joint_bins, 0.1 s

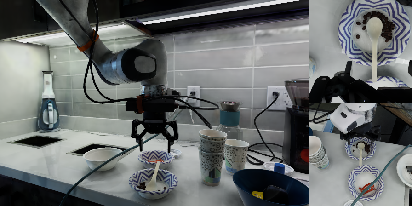R joints 7 9 2 -122 -2 132 -35, 555 87 110, 1 -1 -100, -73 68 -1, 88. Camera 261 -408 323, 51 86 -9, 86 -51 -1

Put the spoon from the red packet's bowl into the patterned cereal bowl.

128 128 128 128 128 128 128 254
